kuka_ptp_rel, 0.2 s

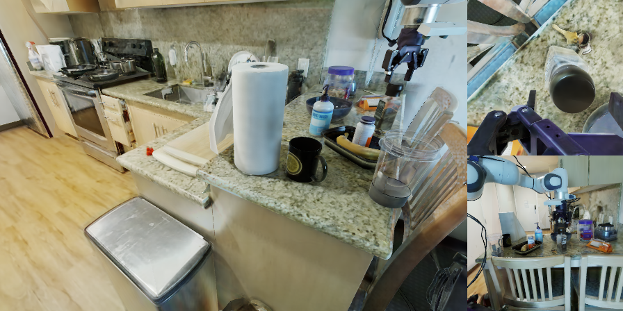R joints -13 24 -25 -78 10 100 -14, 571 -360 183, -1 1 -100, 43 90 0, 77. Camera 266 594 381, 69 -51 -52, -60 -80 -2

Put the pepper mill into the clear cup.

PTP_REL {A1 0.10, A2 -0.01, A3 0.07, A4 -1.59, A5 0.03, A6 1.58, A7 -0.10}
GRIP(76.4)
